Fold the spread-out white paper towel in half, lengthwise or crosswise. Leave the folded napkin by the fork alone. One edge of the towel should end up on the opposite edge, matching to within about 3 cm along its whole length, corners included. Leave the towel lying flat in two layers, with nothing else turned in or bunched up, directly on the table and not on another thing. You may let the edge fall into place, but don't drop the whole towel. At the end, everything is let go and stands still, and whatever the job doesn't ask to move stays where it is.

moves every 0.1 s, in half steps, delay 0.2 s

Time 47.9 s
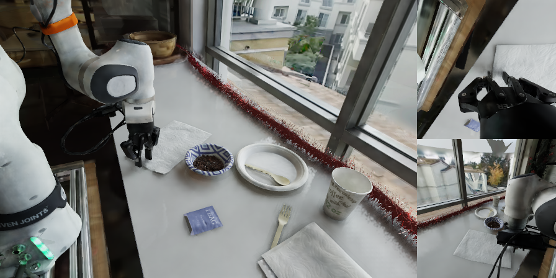C534 R454623392497600494551506586040e418462346

R500500500500500500460
R500500500500500500463
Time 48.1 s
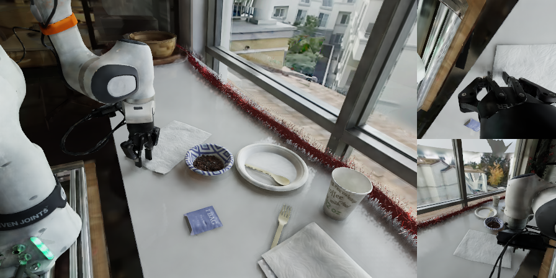C534 R454623392497600494550506586039e419462346

R500498500500500500472
R500498500500500500481
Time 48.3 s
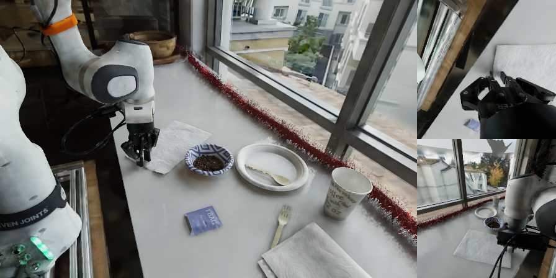C534 R454623392497600494550506586024e419462346

R500498500500500500490
R500498500500500500492
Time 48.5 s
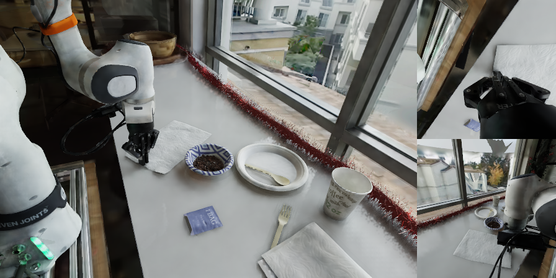C534 R454623392497600494550506586009e419462346

R500498500500500500492
R500498500500500500492
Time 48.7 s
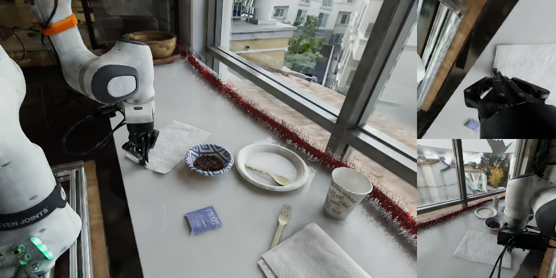C534 R454623392497600494550506586008e419462346

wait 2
R502484501
R502468501
R505436511497498503492
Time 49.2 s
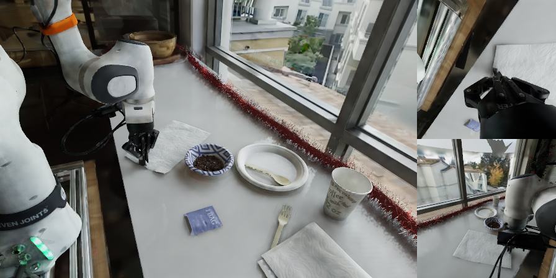C534 R454623392497600494551506586008e419462346

R511404515493496504492
R521380533483494507492
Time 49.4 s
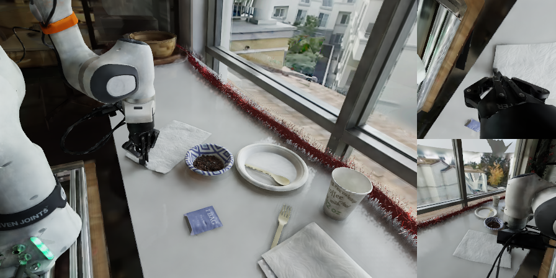C534 R454622392496600495552507585008e417462345

R529368546478494511492
R538376564471496515492
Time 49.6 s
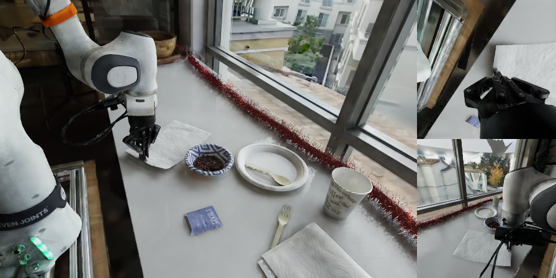C534 R455617393494600492552510585008e412462342

R546390574464498519492
R558418587460500525492
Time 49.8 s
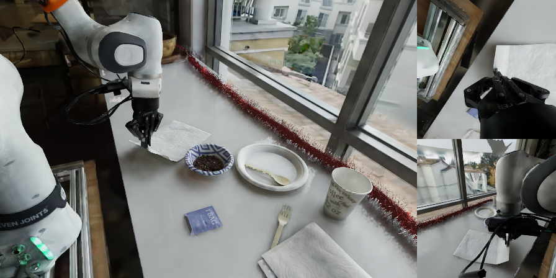C534 R456607397492599487550515585008e407461339

R561444603457502530492
R565480618456504532492
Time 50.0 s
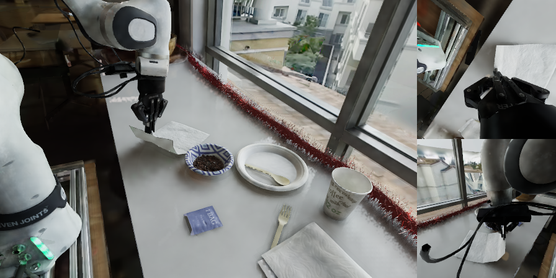C534 R460598402490597479549524584008e408461340

R567508630454504535492
R568540632456506534492
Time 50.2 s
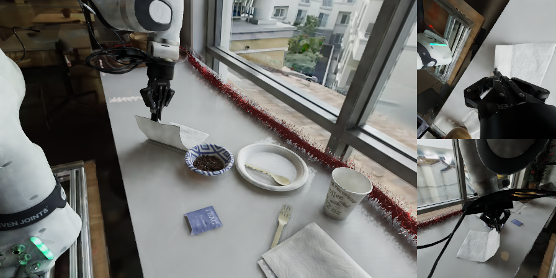C534 R464592407486594469547534581008e418462345

R564564633458506534492
R560580628463506530492
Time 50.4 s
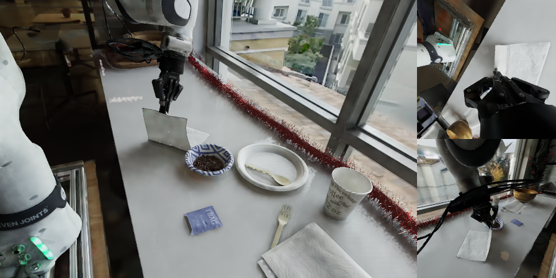C534 R469590415481589459545545577008e433467352

R558594622468504524492
R552602609476502518492
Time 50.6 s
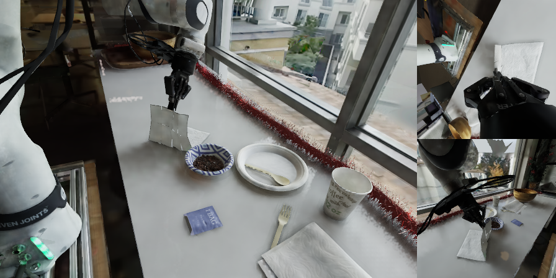C534 R474592423474583451542555572008e448476361

R549600598481502512492
R538586584488502508492
